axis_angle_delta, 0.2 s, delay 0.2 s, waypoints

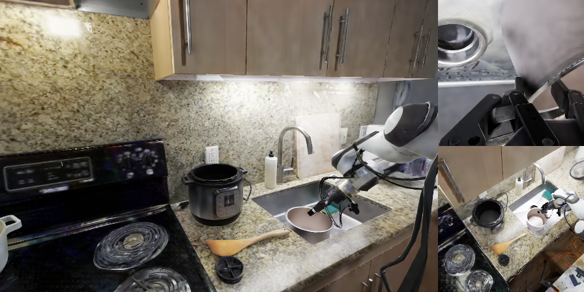R 628 -353 118, 43 54 -72, -50 81 31, 38. Camera 3 423 675, 88 -42 -24, -43 -90 -2

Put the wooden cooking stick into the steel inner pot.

position: -0.6 0.8 6.9; rotation: 0.16 -0.34 -0.93 0.5; gripper: 3.7
